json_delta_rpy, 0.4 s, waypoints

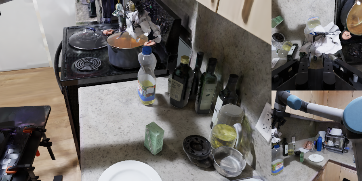R 674 210 441, 43 0 -90, 0 100 0, 28. Camera 578 -691 719, 7 80 -60, 100 -9 0

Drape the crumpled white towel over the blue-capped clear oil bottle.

{"arm": {"position": {"x": 6.7, "y": -1.1, "z": -45.6}, "rotation": {"roll": 0.3, "pitch": 0.4, "yaw": -0.1}, "grip": 0.00}}
